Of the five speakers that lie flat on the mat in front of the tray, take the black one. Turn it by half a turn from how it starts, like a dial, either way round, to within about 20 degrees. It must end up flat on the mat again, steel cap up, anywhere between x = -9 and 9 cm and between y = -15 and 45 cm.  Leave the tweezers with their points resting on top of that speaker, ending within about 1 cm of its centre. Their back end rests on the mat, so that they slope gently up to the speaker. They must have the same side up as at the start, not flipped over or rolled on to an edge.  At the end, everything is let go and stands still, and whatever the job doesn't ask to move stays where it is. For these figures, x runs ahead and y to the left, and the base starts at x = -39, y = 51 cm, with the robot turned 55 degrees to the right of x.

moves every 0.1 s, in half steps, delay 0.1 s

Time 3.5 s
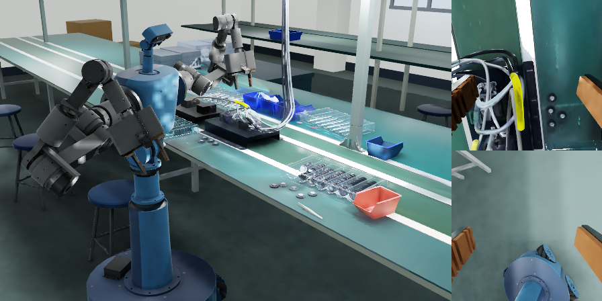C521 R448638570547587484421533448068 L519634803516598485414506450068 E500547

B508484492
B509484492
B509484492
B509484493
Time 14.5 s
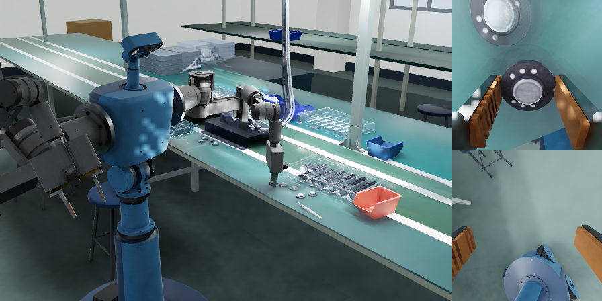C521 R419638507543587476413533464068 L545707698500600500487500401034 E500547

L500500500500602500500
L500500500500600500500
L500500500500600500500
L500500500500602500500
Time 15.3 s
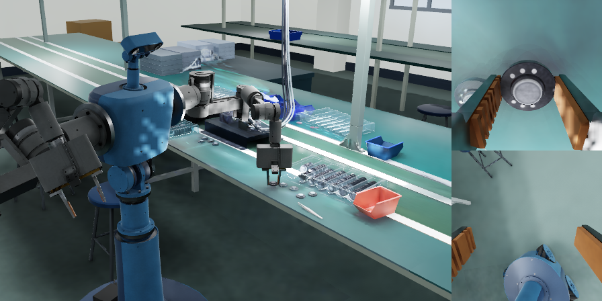C521 R419638507543587476413533464068 L545707698501600500402500519034 E500547

L500500500500602500500
L500500500500602500500
L500500500500602500500
L500508500500566500500
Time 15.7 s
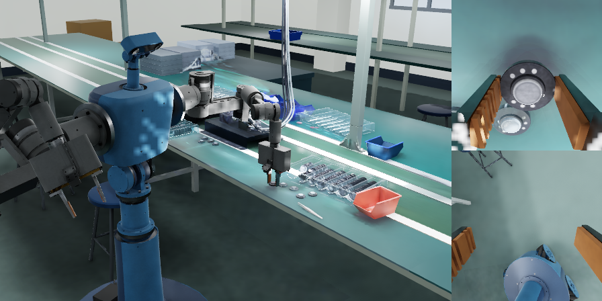C521 R419638507543587476413533464068 L545707698501600500448500585034 E500547

L500514500500530500500
L500516500500524500500
L500510500500512500500
L502506499
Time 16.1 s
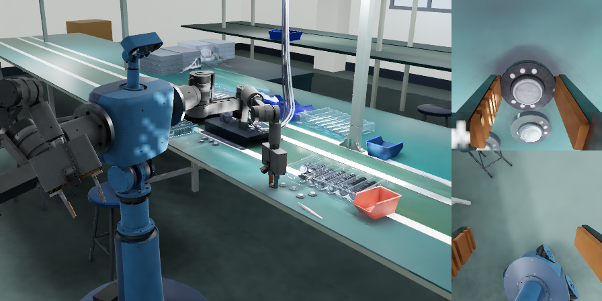C521 R419638507543587476413533464068 L545710698501600500464500593034 E500547

L502506499
L500504500500500500514
L500502500500500500513
hold
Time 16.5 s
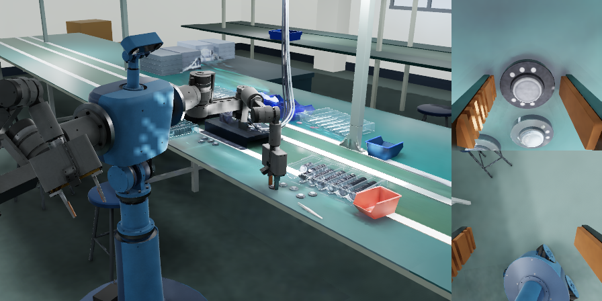C521 R419638507543587476413533464068 L545710698501600500464500593048 E500547

hold
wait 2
L500488500
L500476500
L500472500
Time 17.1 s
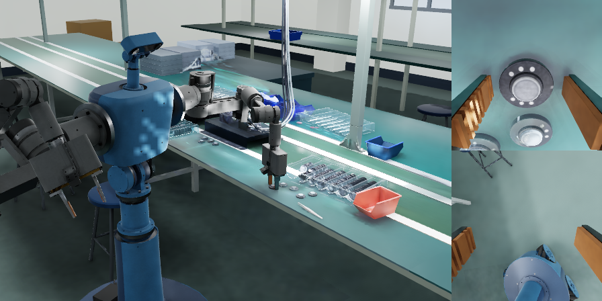C521 R419638507543587476413533464068 L545709698501600500464500593047 E500547

L500472500
L500480500
L500492500
hold
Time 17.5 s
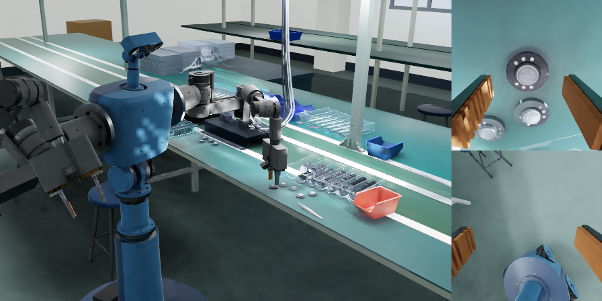C521 R419638507543587476413533464068 L545705698501600500464500593047 E500547

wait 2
L502500499500498500500
L510500494500492500500
L518502487500484500500
L525502480500476500500
L532502473500470500500
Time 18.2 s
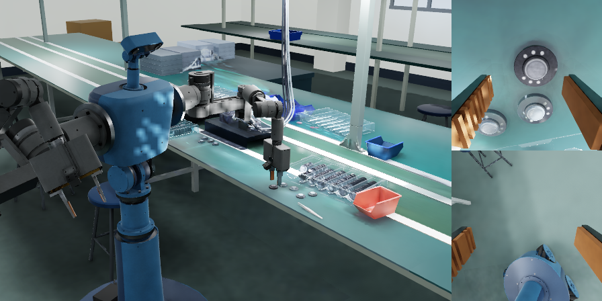C521 R419638507543587476413533464068 L549705696501600500453500588047 E500547

L537502465500466500500
L540502459500460500500
L543502455500456500500
L542502450500452500500
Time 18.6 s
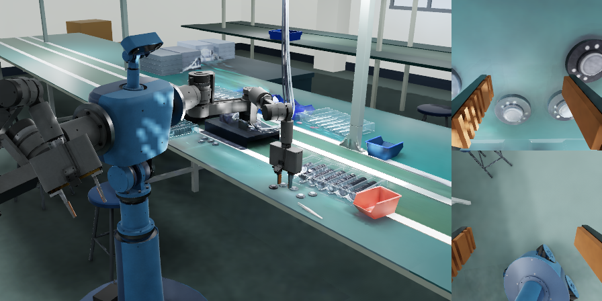C521 R419638507543587476413533464068 L558705688501600501428500569047 E500547

L541502444500450500500
L537502442500448500500
L535502438500446500500
L529502437500446500500
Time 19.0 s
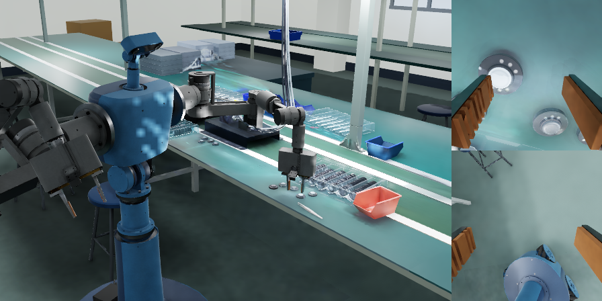C521 R419638507543587476413533464068 L566706676500600501406500533047 E500547

L526502436499446498500
L523502439499448498500
L515502441500450500500
L510502444500452500500
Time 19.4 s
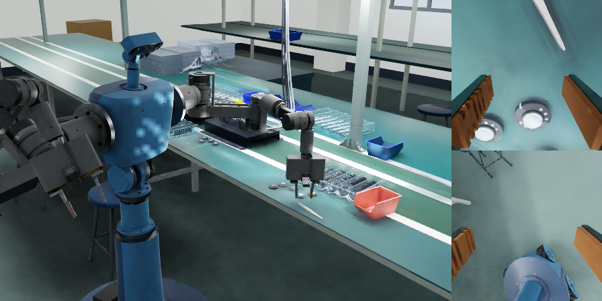C521 R419638507543587476413533464068 L571706663501600501400501492047 E500547

L506500445500456500500
L503500451500458500500
L500500458500464500500
L498500466500470500500
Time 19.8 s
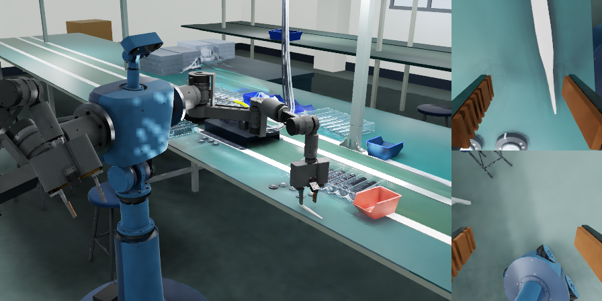C521 R419638507543587476413533464068 L573707653501600501408501460047 E500547

L498500473500476500500
L496500479500484500500
L497500488500490500500
L500500496
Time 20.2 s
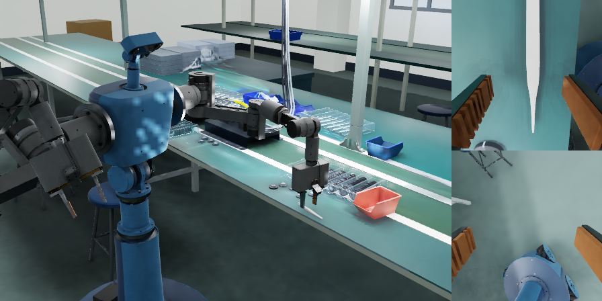C521 R419638507543587476413533464068 L572707649501600501415501448047 E500547

hold
hold
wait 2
L500506493500498500474
L502510487500498500474
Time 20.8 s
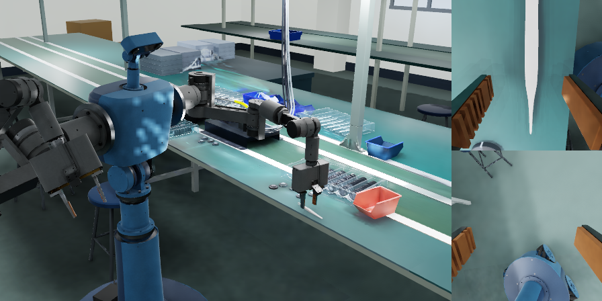C521 R419638507543587476413533464068 L573707648501600501415501447029 E500547

L502510487500500500492
L500506493
L498508497
L499512498
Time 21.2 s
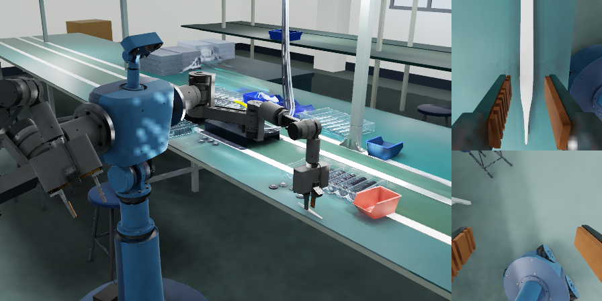C521 R419638507543587476413533464068 L573708646501600501415501447022 E500547

L500510500
L500506500
L500506500
L502504499500500500485
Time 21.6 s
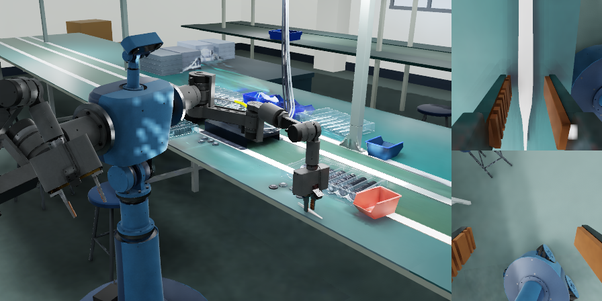C521 R419638507543587476413533464068 L573710646501600501415501447022 E500547

L502500499500500500485
hold
hold
hold
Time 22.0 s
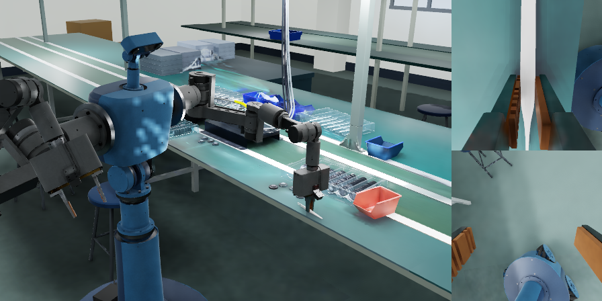C521 R419638507543587476413533464068 L573710646500600501415501447009 E500547

L500488500
L500476500
L500472500
L500480500
L500492500
hold
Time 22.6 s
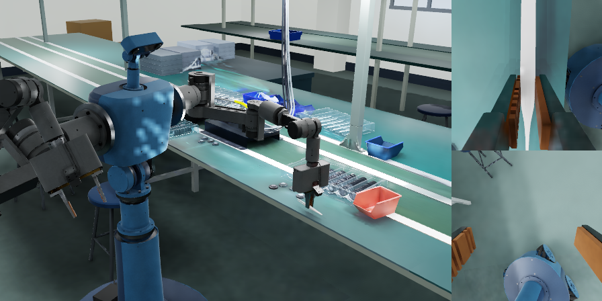C521 R419638507543587476413533464068 L572706646501600501415501447009 E500547

hold
hold
L499500503
L499500510
L497500521501502502500
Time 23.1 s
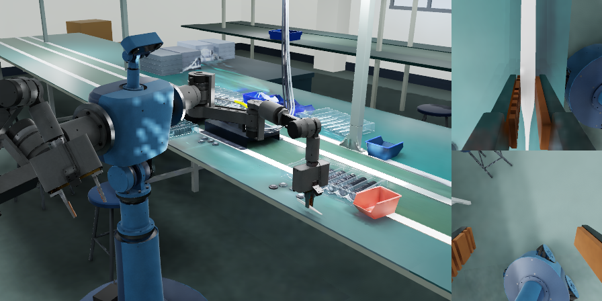C521 R419638507543587476413533464068 L572706647501600501415501447009 E500547

L492502533
L490504544503504501500
L486504553
L480504559504504502500
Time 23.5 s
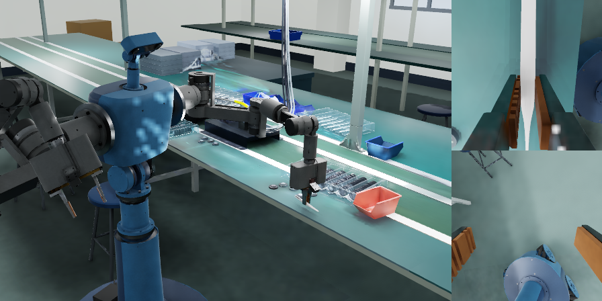C521 R419638507543587476413533464068 L570706655500600502414501449009 E500547

L475504565504504502500
L468502567503504501500
L464502567504504502500
L461502567504504502500
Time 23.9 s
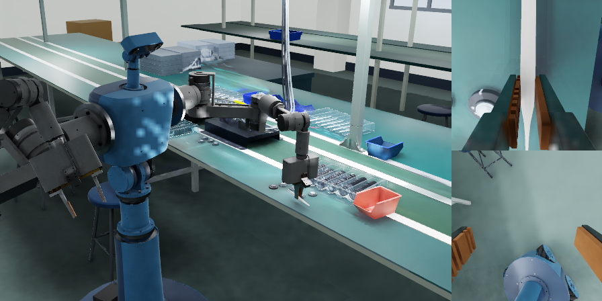C521 R419638507543587476413533464068 L563707669499600505412501452009 E500547

L460500560
L461500555501502502500
L466500544
L473500533503502501500
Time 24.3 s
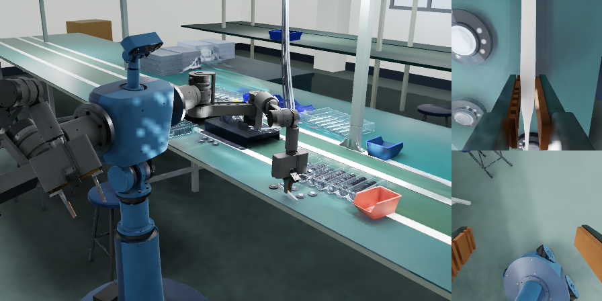C521 R419638506543587476413533464068 L555707680498600506411501454009 E500547

L484500519
L495500508
hold
hold
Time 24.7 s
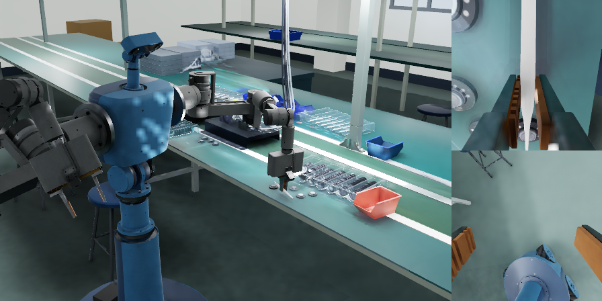C521 R419638506543587476413533464068 L553707683498600507411501455009 E500547

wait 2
L498502501
L498504501
L499504498
L499504498
L500506500
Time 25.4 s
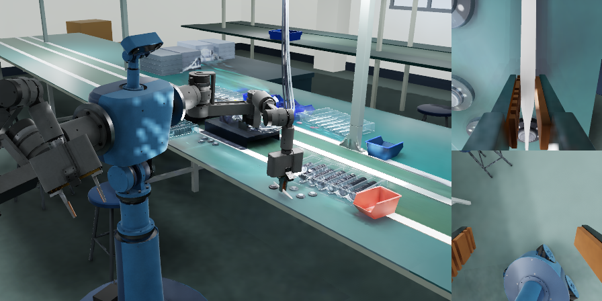C521 R419638506543587476413533464068 L553707683497600508411501455009 E500547

L500506500
L500504500
L500504500
L500504500
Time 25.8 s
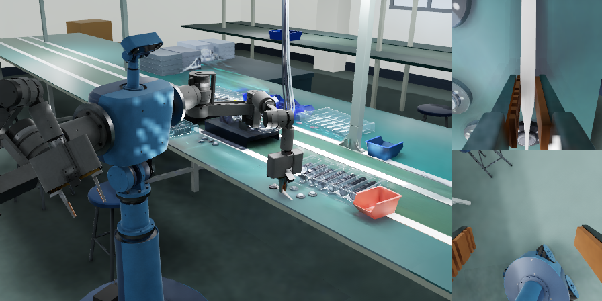C521 R419638506543587476413533464068 L553709683497600508411501455009 E500547

L500504500
hold
hold
hold
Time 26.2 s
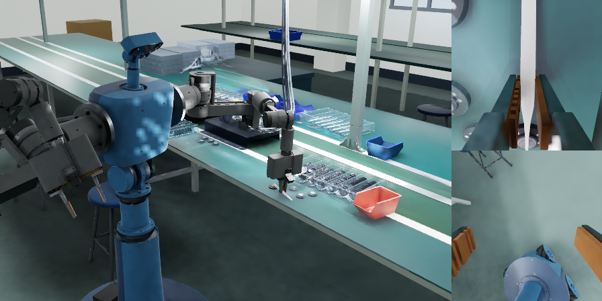C521 R419638506543587476413533464068 L553709683497600508411501454009 E500547

hold
L500500500500500500509
L500500500500500500509
hold
hold
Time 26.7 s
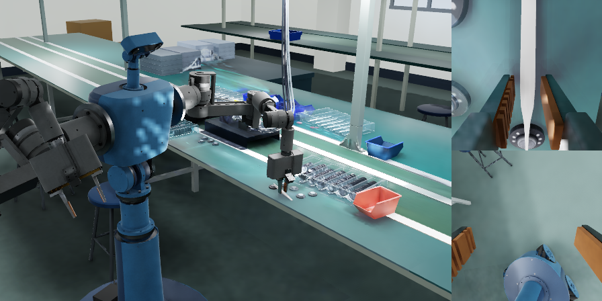C521 R419638506543587476413533464068 L553709683497600508411501455017 E500547

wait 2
L500488500
L500476500
L500484500
L500484500500500500540
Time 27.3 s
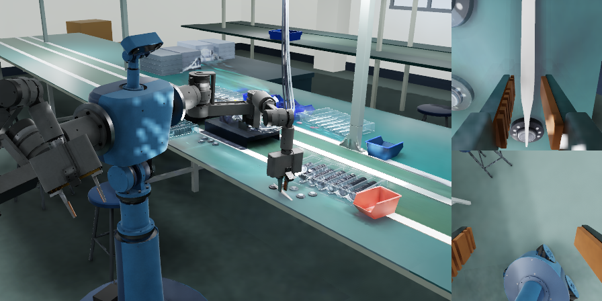C521 R419638506543587476413533464068 L553707683497600508411501455017 E500547

L500476500500500500540
L500472500500500500516
L500472500
L500472500
